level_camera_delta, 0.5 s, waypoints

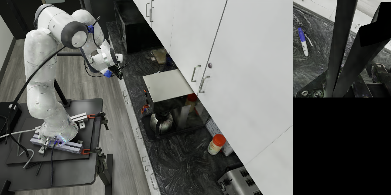R -206 895 993, 22 97 12, -68 6 73, 24. Camera 1162, 0 75 66, 100 0 0

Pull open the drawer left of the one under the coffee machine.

R484683568465434476500
